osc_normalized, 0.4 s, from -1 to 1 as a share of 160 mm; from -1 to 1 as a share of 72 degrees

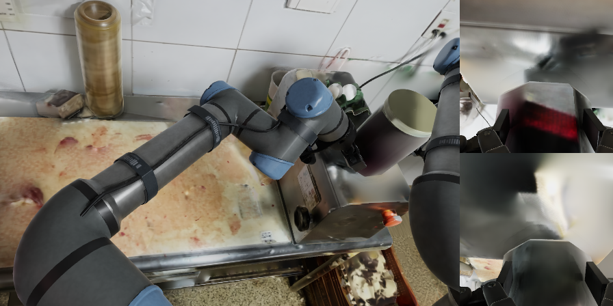R 422 -638 391, -6 60 -80, -100 -10 0, 73. L 407 -520 381, 7 -74 -67, 99 10 -1, 73. Camera 5 1 969, 54 -27 -80, -16 -96 22

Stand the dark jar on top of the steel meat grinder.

[0.001, 0.000, -0.056, 0.000, 0.000, 0.000, -0.64, 0.001, -0.006, -0.043, -0.005, -0.005, 0.000, -0.64]
